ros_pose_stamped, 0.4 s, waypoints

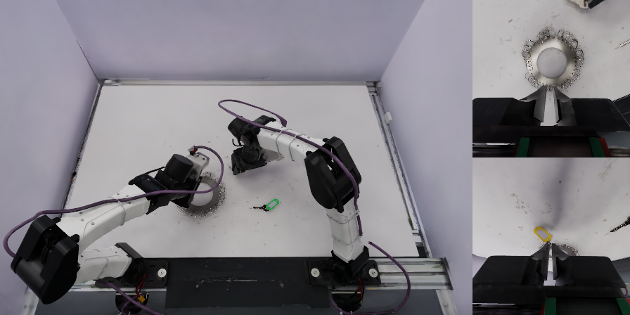R 322 2 49, 10 9 -99, -94 -33 -12, 4. L 218 151 71, 48 -26 -84, -49 -87 -1, 15. Camera -172 9 946, 52 0 -86, -1 -100 0
right_pose: {position: {x: 0.3216, y: 0.0024, z: 0.0491}, orientation: {x: -0.815, y: 0.576, z: -0.014, w: 0.067}}
right_gripper: {position: 0.0036}
left_pose: {position: {x: 0.2184, y: 0.1513, z: 0.0715}, orientation: {x: 0.927, y: -0.244, z: 0.275, w: 0.068}}
left_gripper: {position: 0.0147}

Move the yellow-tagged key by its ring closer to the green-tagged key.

right_pose: {position: {x: 0.3160, y: -0.0069, z: 0.0381}, orientation: {x: -0.808, y: 0.586, z: -0.021, w: 0.051}}
right_gripper: {position: 0.0000}
left_pose: {position: {x: 0.2203, y: 0.1503, z: 0.0734}, orientation: {x: 0.926, y: -0.242, z: 0.280, w: 0.070}}
left_gripper: {position: 0.0139}
